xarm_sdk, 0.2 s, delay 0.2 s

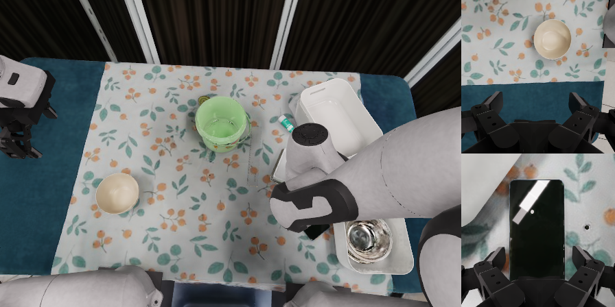R 269 -197 17, -22 -17 -96, -64 77 1, 85. L 311 402 288, -5 1 -100, -100 1 5, 85. Camera 80 7 838, 37 1 -93, 8 -100 2
right.set_servo_cartesian([269.2, -197.3, 17.1, 179.5, -16.1, -140.1])
right.set_gripper_position(849)
left.set_servo_cartesian([311.0, 401.5, 288.1, 177.3, 0.5, -90.5])
left.set_gripper_position(849)

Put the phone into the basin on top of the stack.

right.set_servo_cartesian([267.4, -201.2, 15.4, 179.8, -16.1, -140.7])
right.set_gripper_position(847)
left.set_servo_cartesian([311.1, 401.6, 288.2, 177.3, 0.5, -90.6])
left.set_gripper_position(850)
